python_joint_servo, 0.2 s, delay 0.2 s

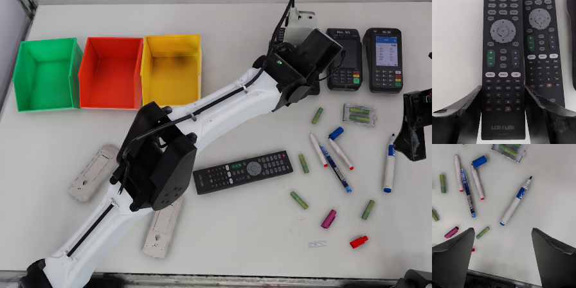R joints -8 65 60 -54 -13 -19, 258 -314 176, 54 15 -83, 26 -96 0, 73. L joints -49 153 136 -32 -33 -30, 478 -121 46, 78 -7 -62, -9 -100 -1, 50. Camera 1 3 703, 42 4 -91, 2 -100 -4
right.servo_j([-0.132, 1.135, 1.052, -0.935, -0.229, -0.334])
right.gripper.move(0.073)
left.servo_j([-0.852, 2.665, 2.372, -0.553, -0.574, -0.520])
left.gripper.move(0.050)

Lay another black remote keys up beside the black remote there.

right.gripper.move(0.074)
left.servo_j([-0.838, 2.666, 2.391, -0.526, -0.619, -0.529])
left.gripper.move(0.036)
